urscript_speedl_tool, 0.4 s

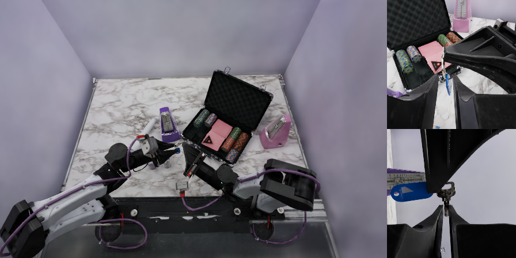R -47 687 326, -82 -20 54, 11 -98 -19, 7. L -86 692 321, 91 0 41, 41 4 -91, 19. Camera 905, -1 86 50, 100 2 0

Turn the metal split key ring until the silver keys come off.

speedl(in_tool([0.003, -0.001, 0.001, 0.00, 0.00, 0.00]), a=5) # right
rq_move(255) # right
speedl(in_tool([0.001, -0.001, -0.003, 0.01, -0.01, -0.68]), a=5) # left
rq_move(236) # left
